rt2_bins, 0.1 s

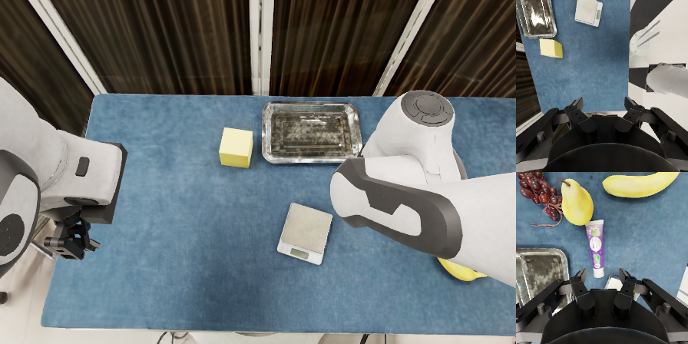R 472 -211 99, 0 0 -100, -100 -6 0, 66. L 333 250 312, 1 -1 -100, -100 2 -1, 85. Camera 183 8 842, 40 1 -92, 4 -100 1

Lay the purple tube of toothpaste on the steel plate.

0 133 122 124 128 128 131 56 128 128 128 128 128 128 0
